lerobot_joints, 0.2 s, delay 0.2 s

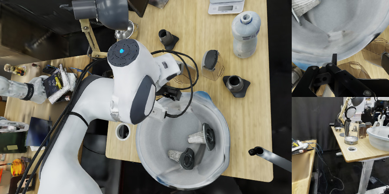R joints 5 14 -35 -109 16 116 7, 526 -260 227, -1 12 -99, 71 70 8, 77. Camera 295 -407 869, 36 30 -88, -39 -82 -43
{"j1.pos": 4.5, "j2.pos": 14.2, "j3.pos": -35.5, "j4.pos": -108.9, "j5.pos": 15.6, "j6.pos": 116.2, "j7.pos": 6.9, "grip.pos": 86}

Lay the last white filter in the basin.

{"j1.pos": 11.2, "j2.pos": 3.2, "j3.pos": -33.5, "j4.pos": -122.5, "j5.pos": 8.5, "j6.pos": 124.5, "j7.pos": 17.1, "grip.pos": 87}
